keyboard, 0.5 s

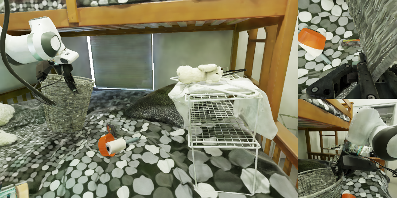R -368 224 864, 12 93 36, -42 -28 86, 10. Camera 560, -1 30 95, 100 4 0

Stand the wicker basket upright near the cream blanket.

> a47 f15 s34 i2 q2 l5 x10
